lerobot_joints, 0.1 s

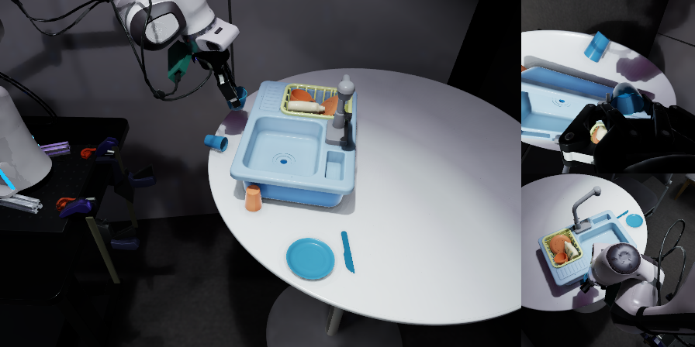R joints -6 8 19 -144 -15 172 20, 537 146 118, 34 8 -94, -15 99 3, 60. Camera 589 -720 686, 1 72 -70, 100 -2 0
{"j1.pos": -5.9, "j2.pos": 8.3, "j3.pos": 19.0, "j4.pos": -143.7, "j5.pos": -15.3, "j6.pos": 172.3, "j7.pos": 19.5, "grip.pos": 68}

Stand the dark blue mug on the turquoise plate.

{"j1.pos": -12.9, "j2.pos": -0.3, "j3.pos": 23.1, "j4.pos": -147.4, "j5.pos": 3.1, "j6.pos": 167.3, "j7.pos": -1.7, "grip.pos": 22}
